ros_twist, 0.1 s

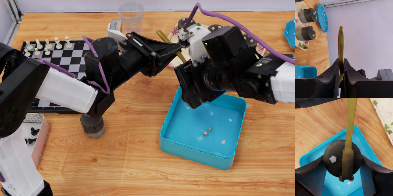R 284 -39 134, 58 49 -64, 65 -76 1, 56. L 362 9 195, 74 -68 0, -10 -11 99, 7. Camera -245 9 765, 62 8 -78, 6 -100 -5

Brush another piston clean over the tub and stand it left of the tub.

right_twist: {linear: {x: 0.008, y: -0.009, z: 0.004}, angular: {x: 0.01, y: 0.00, z: -0.03}}
right_gripper: {position: 0.040}
left_twist: {linear: {x: 0.092, y: 0.115, z: 0.002}, angular: {x: -0.06, y: 0.00, z: 0.29}}
left_gripper: {position: 0.000}
